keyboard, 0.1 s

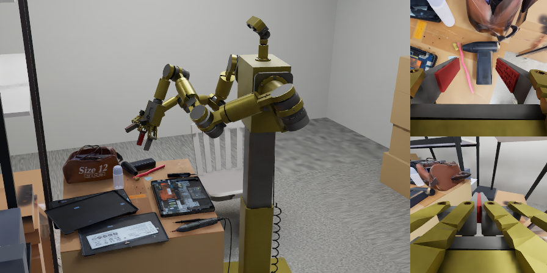R -384 757 2178, -72 31 -62, -65 0 76, 0. L -274 734 1888, -33 92 -21, -54 0 84, 64. Base. Head 0 43. Camera 852, 0 34 94, 100 0 0

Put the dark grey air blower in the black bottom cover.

L> z3 B 4 -1 -0.1
